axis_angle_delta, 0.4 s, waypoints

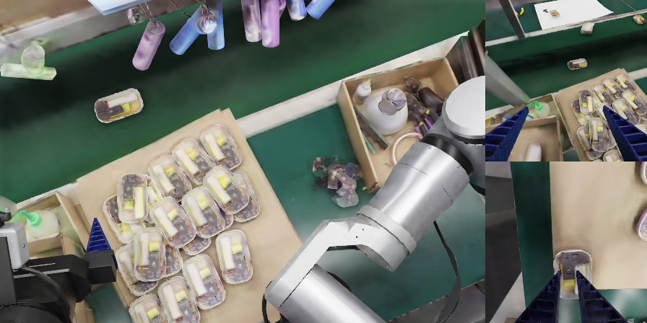R 140 41 32, 0 0 -100, 99 12 0, 23. L 347 322 234, 80 -21 -56, -26 -97 -2, 103. Camera 146 146 879, 29 -12 -95, -38 -93 0

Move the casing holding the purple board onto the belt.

right position: 0.1 0.0 1.0
